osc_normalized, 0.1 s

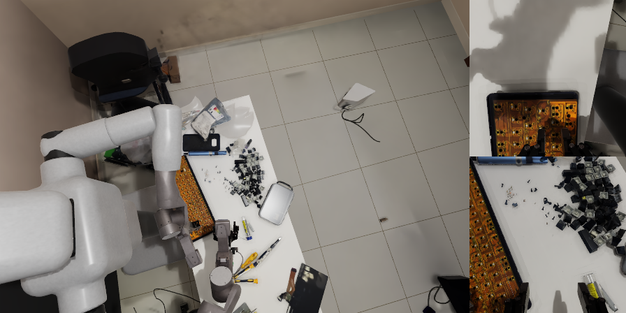R 370 -107 105, 19 61 -77, 96 -29 1, 58. L 237 -89 53, 9 -18 -98, -98 -17 -6, 19. Camera 409 -80 1132, 7 21 -97, 96 -29 1

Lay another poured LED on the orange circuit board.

[0.000, 0.000, 0.000, 0.000, 0.000, 0.000, -0.67, 0.031, 0.048, 0.000, -0.024, 0.004, -0.058, 0.59]
